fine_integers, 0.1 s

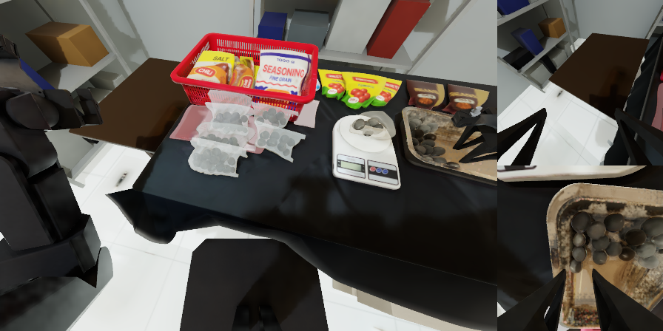R 440 -496 66, 1 0 -100, 96 -26 0, 39. L 497 421 147, 75 38 -54, 34 -92 -18, 99. Base. Camera 217 25 380, 51 0 -86, 1 -100 0
44005,-49623,6563,-24960,-19070,-113,3869,49680,42137,14657,-24862,-3158,-12862,9900,0,0,0

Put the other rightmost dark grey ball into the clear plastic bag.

43875,-50052,6394,-24956,-19054,-131,3972,49699,42138,14659,-24861,-3162,-12861,9900,0,0,0
